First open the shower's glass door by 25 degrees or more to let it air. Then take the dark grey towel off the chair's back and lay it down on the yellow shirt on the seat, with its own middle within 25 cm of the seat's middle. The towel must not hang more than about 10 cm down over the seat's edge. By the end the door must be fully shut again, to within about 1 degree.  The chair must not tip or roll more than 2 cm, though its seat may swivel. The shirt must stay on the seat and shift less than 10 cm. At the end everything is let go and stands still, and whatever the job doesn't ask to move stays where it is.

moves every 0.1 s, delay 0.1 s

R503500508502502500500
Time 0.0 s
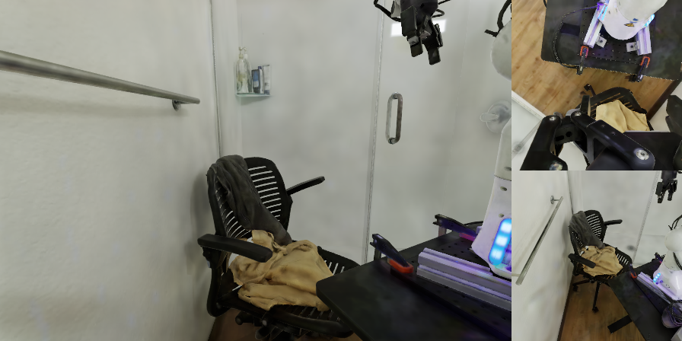C512 R606470410506595471417489445088e637406317

R506499515504503500500
R513498530507506501500
R516497539509508501500
R522497552512511501500
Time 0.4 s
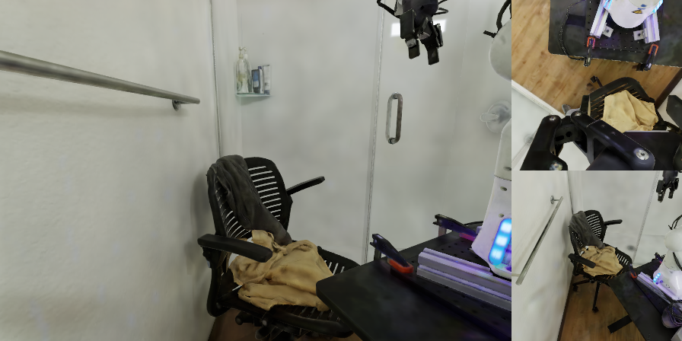C512 R610470419504598478413492451088e636405318

R523497557514512501500
R525497561515512502500
R525497561515512501500
R525496562515513501500
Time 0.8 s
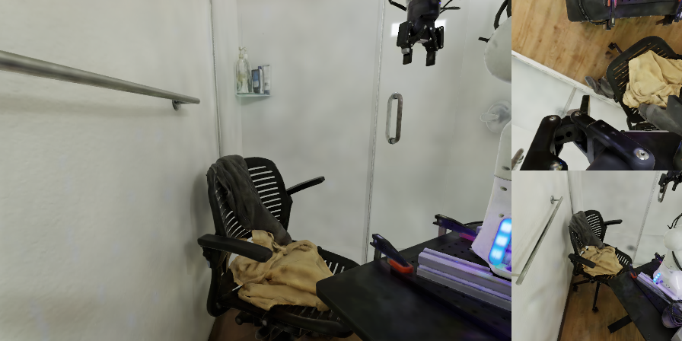C512 R621468442500600499406499466088e633402324

R525497561515513501500
R526497561515513501500
R526496561516513501500
R524496562515513501500
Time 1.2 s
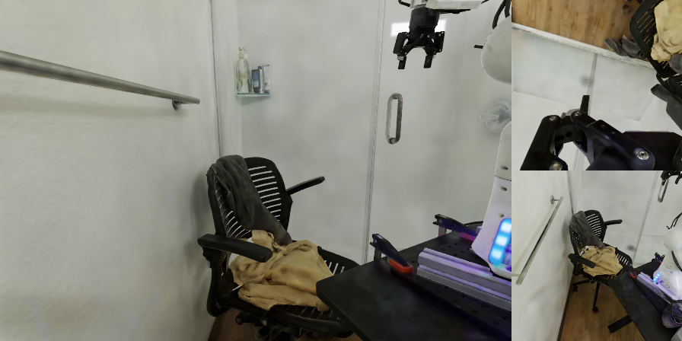C512 R632467467501598521401504486088e630399333

R525496562515513501500
R525496561515512501500
R524496560515512502500
R521497551513511502500
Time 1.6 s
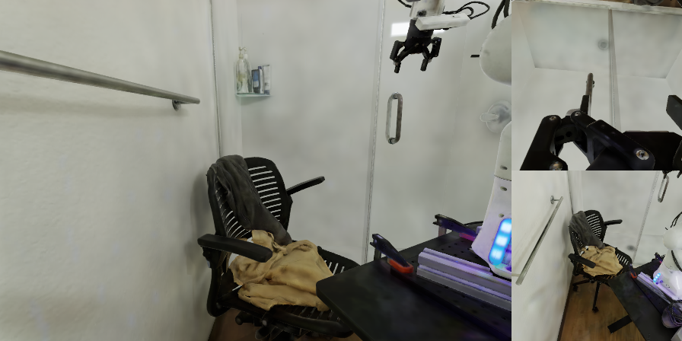C512 R644465492506591542400504506088e627397346

R518497544511509501500
R511497530507506500500
R509497520505504500500
R503498509502502501500
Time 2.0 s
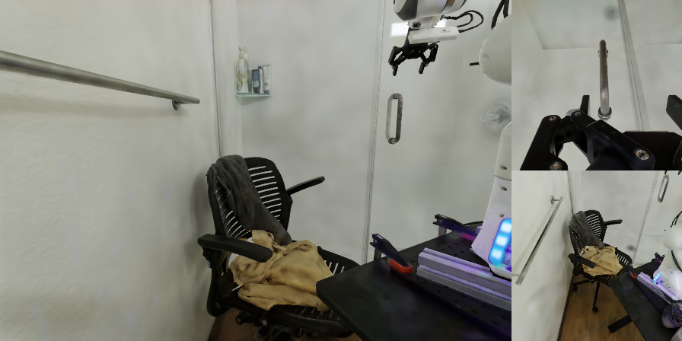C512 R651464508511584553402502518088e625397357

R501499503
hold
hold
hold
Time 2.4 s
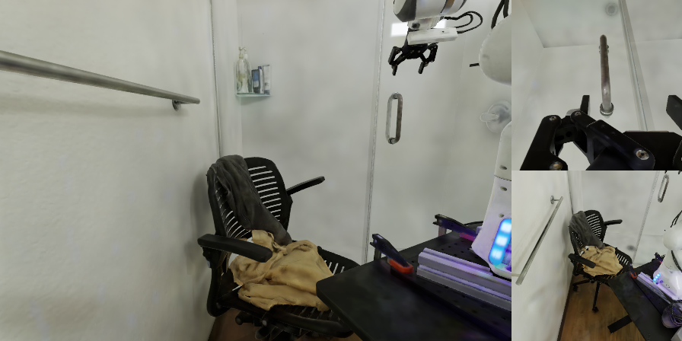C512 R651464509511583554402501519088e624397359

hold
R502505505
R504510509
R507520518501500500488
R508525524501500500488
R510530529501500500480
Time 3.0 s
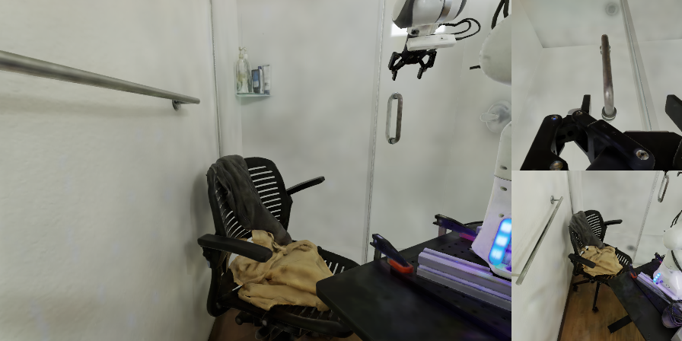C512 R653470514511584554402501519081e623398365

R511531532500500499489
R510529529500500500482
R509527526500500500491
R507520519501500500487
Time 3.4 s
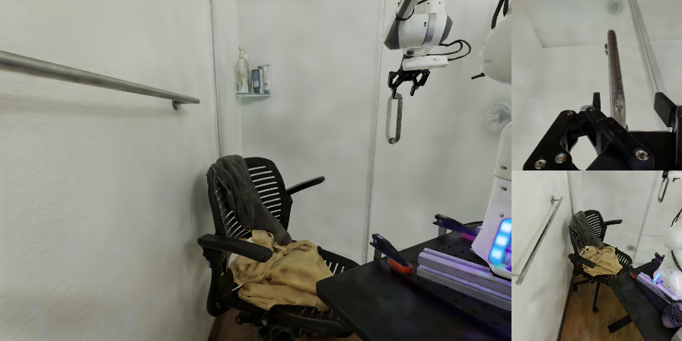C512 R658483525512584553402501519062e619402381

R505516515501500500495
R502514512501500500491
R502514512
R502514511500500500493
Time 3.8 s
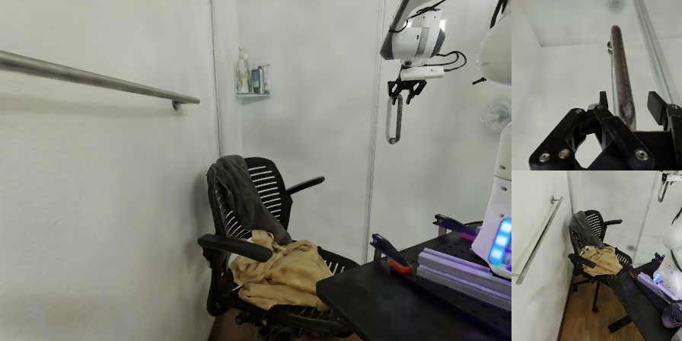C512 R660490531512583554402501519050e618406389

R502512510
R502506506500500500460
R500502502501500500460
R499500500501500500460
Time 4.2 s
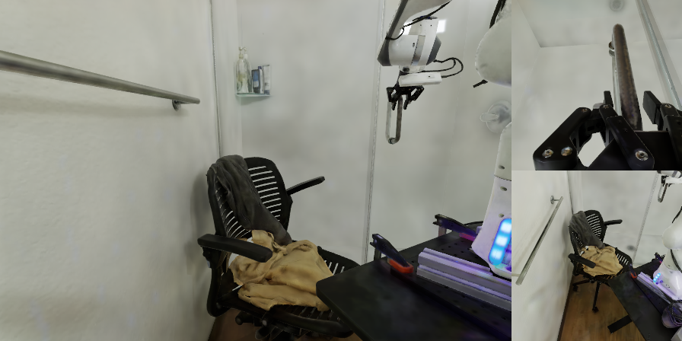C512 R661494534512584554402501519037e617409394

R500500500500500501467
R500500500500500501477
R499500500500500500480
R499500500500500500480
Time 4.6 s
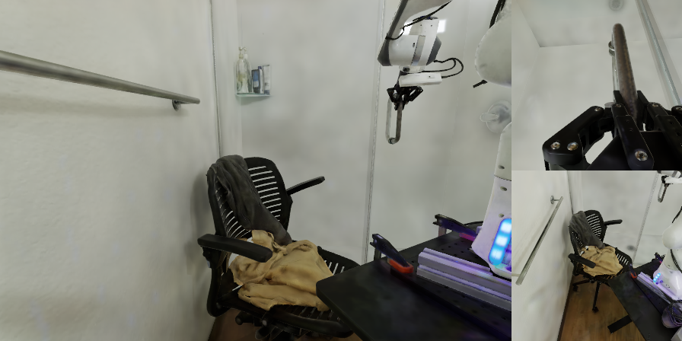C512 R661494534511583554402501519020e618409394

R499500500500500500480
R499500499
R500500497
R500500493
R499500489500499500490
R499500484
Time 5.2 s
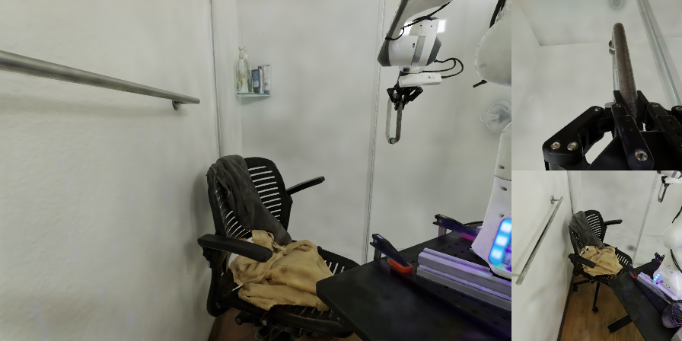C512 R661494534512583555402501519020e618408393

R499500482
R499500481498498501490
R499500483498497501490
R499500481498497501490
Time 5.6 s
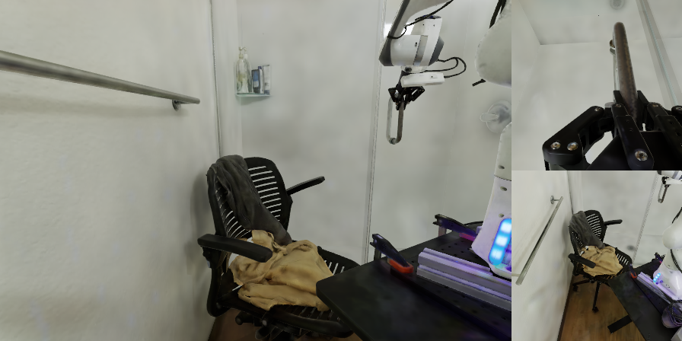C512 R661494531512582555402502518020e618407390

R499500478498496501490
R500500473499496502490
R500500471499496502490
R501500470499495502490
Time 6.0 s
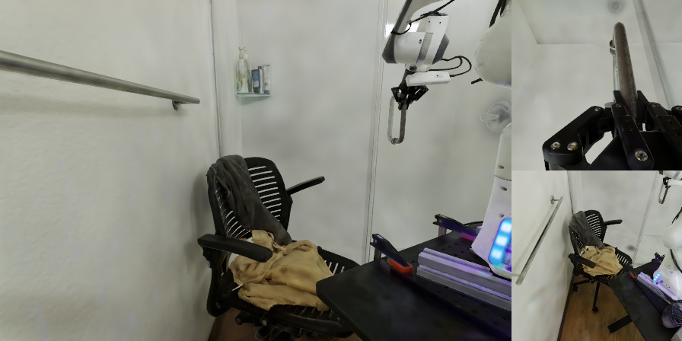C512 R661494525509583556401502513020e619405386

R502500469498495501490
R502500468499495501490
R503500467499495501490
R503500466499495501490
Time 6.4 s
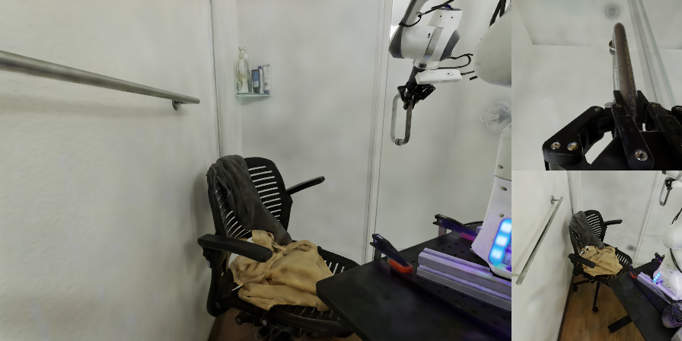C512 R661494516506583556400502507020e621401379

R504500467499495501490
R504499468499495501490
R504499468499495502490
R505499467499495502490
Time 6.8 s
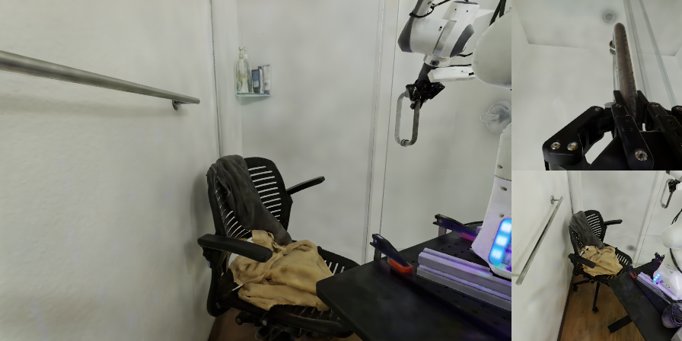C512 R662494506502583556400502501020e623399370

R506499467499495501490
R506499468499495501490
R506499468499495501490
R507499469499495501490
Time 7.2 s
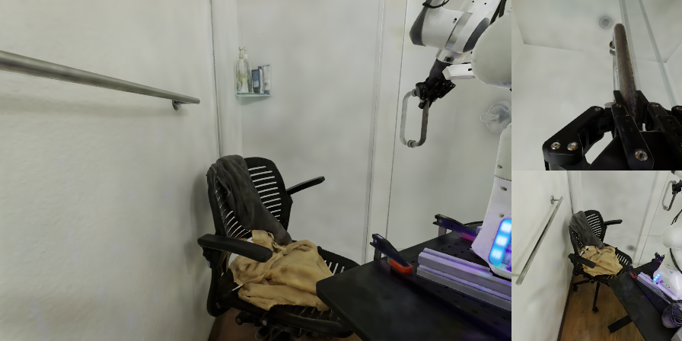C512 R664494496499583555400502494020e624397361

R507499468500495502490
R508499468500495502490
R508499468500495502490
R508498468499495501490
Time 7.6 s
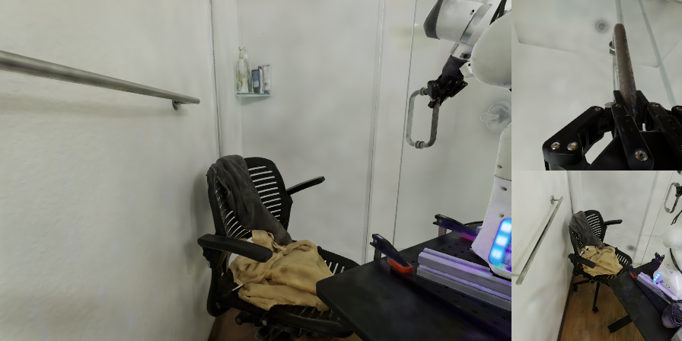C512 R666494486495583555401502488020e626397352

R508498468499495501490
R509498469500495501490
R509498470500495502490
R509498471500495502490
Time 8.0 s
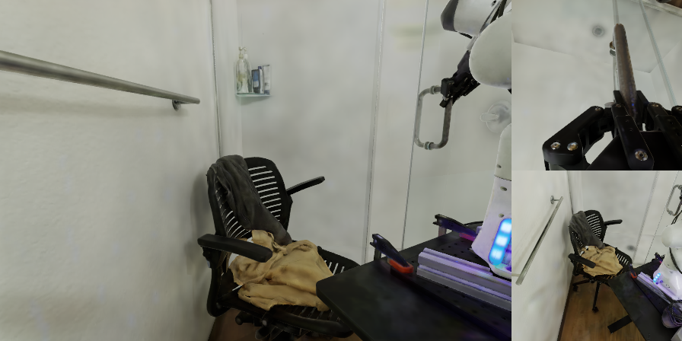C512 R669494475491583555402502481020e628397343

R508498472499495501490
R505498478500497501490
R504498481500497501490
R503498483500497502490
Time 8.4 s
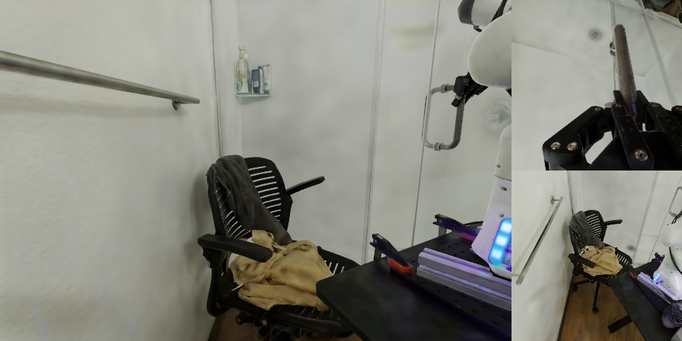C512 R673494467489583554403502477020e628398336

R502498483499497502490
R502498482
R501498485
R500498487500498502490
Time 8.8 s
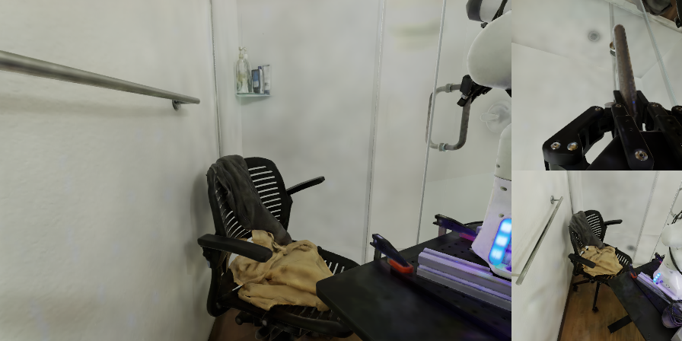C512 R674494464488584554403502475020e628399333

R500498487500497502490
R500498485500497502490
R500498485500497502490
R499498488
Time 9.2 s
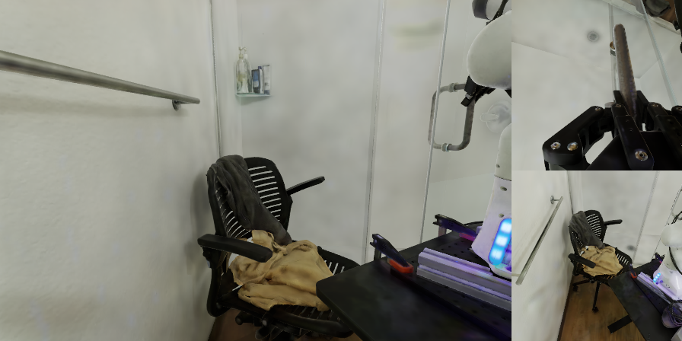C512 R675494461487583554404502473020e629399331

R497498492
R496498494
R495498493
R500500500500500500490
hold
R501500501
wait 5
R501499501500500500529
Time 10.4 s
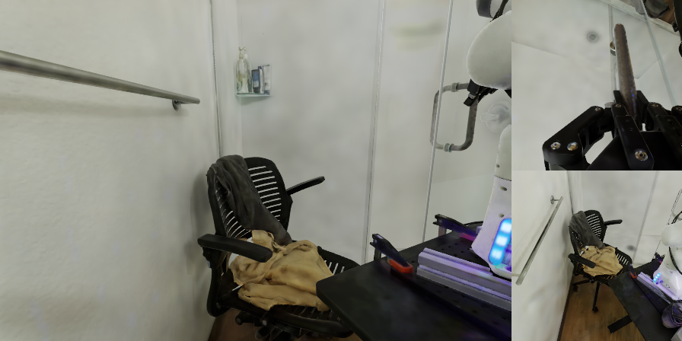C512 R676494460486583554404502472020e629400330

R501499500500500500529
R503498493499500500529
R506499484498501500520
R506496471496502500512
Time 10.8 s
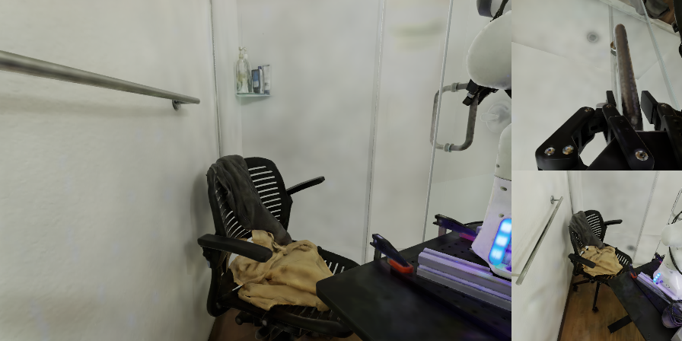C512 R677493459487584553404502472041e628400329

R503493463495502500500
R481500465491504499500
R462507473489505499500
R445514481487506498500
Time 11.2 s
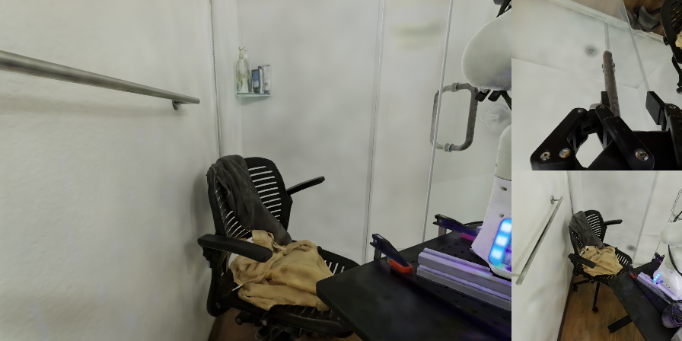C512 R673493446488588546403499476049e621402320

R447514483488507498500
R446512485488507498500
R443512489488507498500
R443510497489507499500
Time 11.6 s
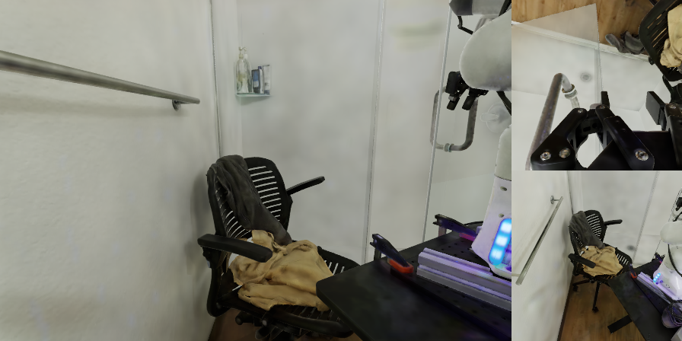C512 R649498441493595530401497485049e612404315

R442509502491507500500
R440508508495508502505
R439508512497508503505
R440507517498508504507
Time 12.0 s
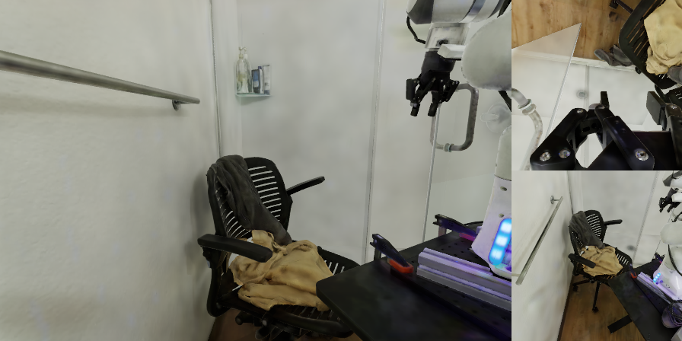C512 R624502443494598520400495496052e610403318

R440507520498508504500
R442506522498508503506
R441506522498508503500
R441505522498508503506
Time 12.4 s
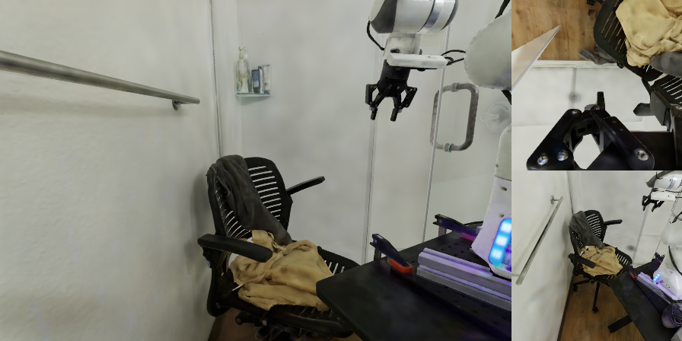C512 R599504452491598519401489508059e610400328

R441506523498507503500
R441506523498507503506
R441506522498508503500
R442505522498508503505
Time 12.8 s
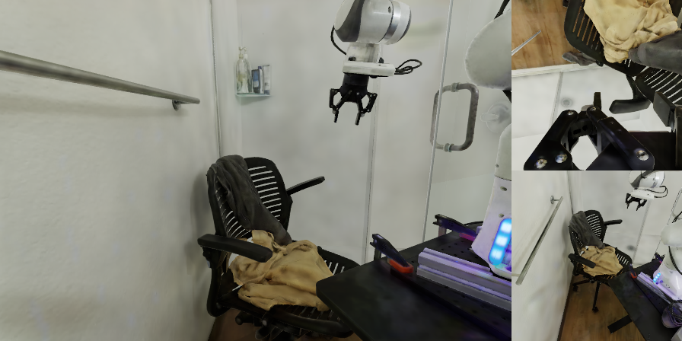C512 R573506462488598517403485518065e608397344

R443505523498508502500
R443505524498507502506
R443506524498507502500
R442506524498508503507
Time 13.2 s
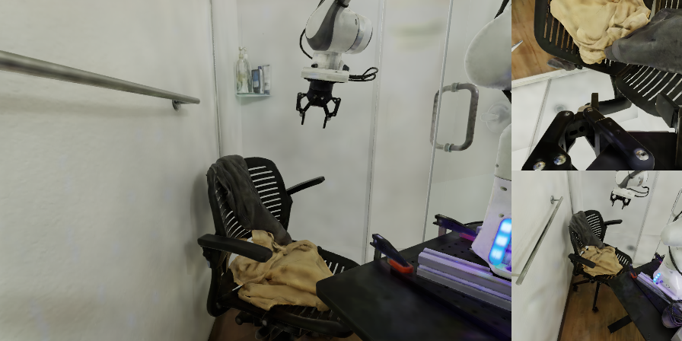C512 R549508471485598516406481529071e607398363

R441506524498508503500
R441505524498508503506
R442505523498508502500
R443504523498507502506
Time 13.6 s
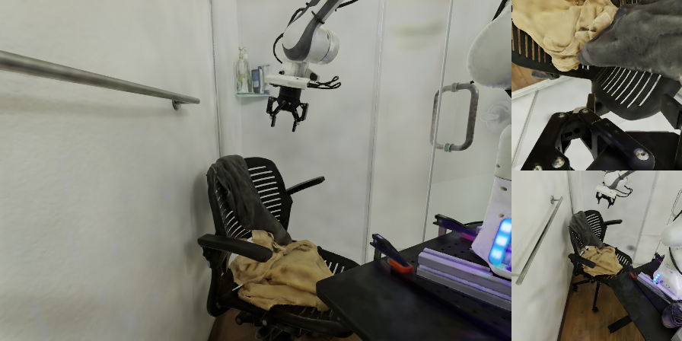C512 R524511481482597516411477540078e604405384

R442505524498507502500
R443505524498507502505
R444505524498508502500
R453503521499507502500
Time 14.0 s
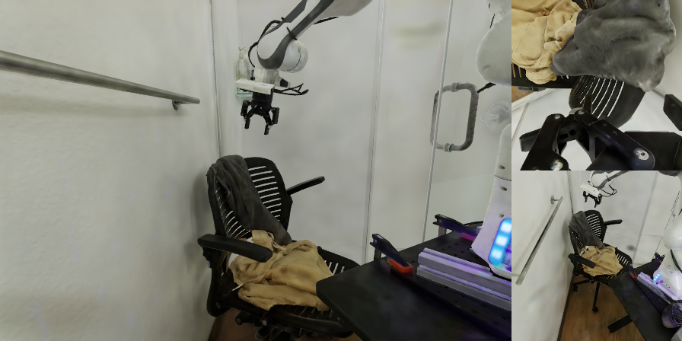C512 R499513491479597515417474550084e595417400

R461502519499505501500
R475501513499504501500
R483500510
R495500505
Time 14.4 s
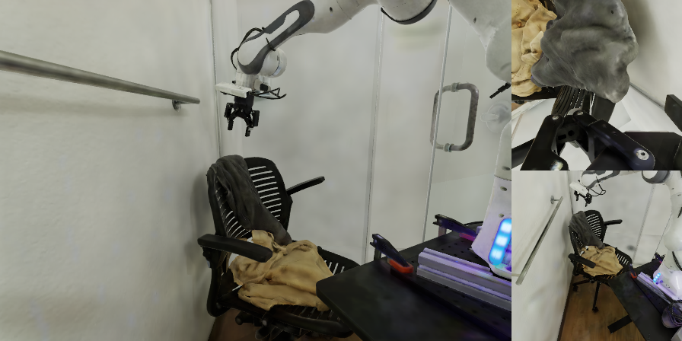C512 R484514497478596515421473555085e585428407

R500499503
R502500501
R502500501
R502500501
R503500502
R502499501
